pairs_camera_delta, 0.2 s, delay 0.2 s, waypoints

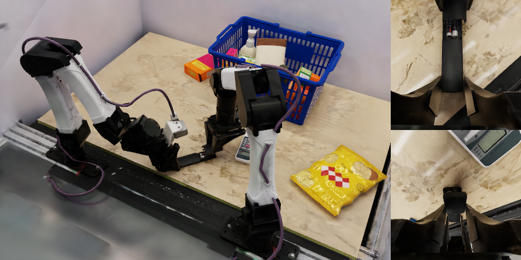R 57 47 1280, 0 75 66, 37 62 -70, 37. L -62 97 1269, 76 22 61, 37 64 -68, 38. Camera 950, 0 -74 -68

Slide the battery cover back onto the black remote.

R: position x=-5 y=+12 z=+13 rotation rx=+0.5 ry=+0.5 rz=+0.5 grip=-37 | L: position x=+0 y=+0 z=+0 rotation rx=-0.1 ry=-0.4 rz=+0.5 grip=-38
